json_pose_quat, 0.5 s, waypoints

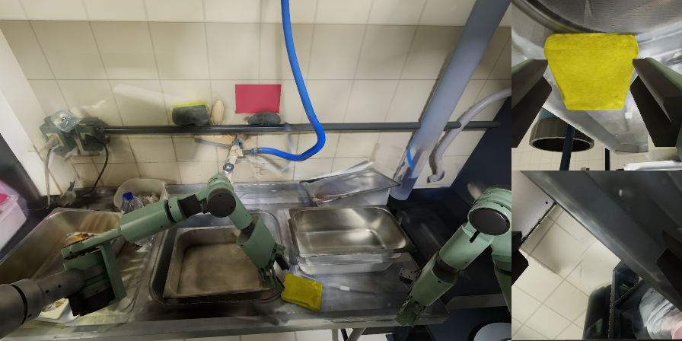R 386 -390 199, 1 4 -100, 71 -70 -2, 75. L 473 -87 188, -17 -50 -85, 95 -32 0, 52. Base. Camera 99 0 836, 80 -1 -59, 0 -100 2
{"right": {"position": [0.386, -0.390, 0.199], "rotation": [0.018, -0.923, -0.384, -0.013], "gripper": 0.075}, "left": {"position": [0.473, -0.087, 0.188], "rotation": [0.160, 0.782, 0.560, -0.221], "gripper": 0.052}, "base": [0.000, 0.000, 0.000]}

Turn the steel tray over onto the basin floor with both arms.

{"left": {"position": [0.472, -0.087, 0.188], "gripper": 0.038}, "base": [0.000, 0.000, -0.001]}
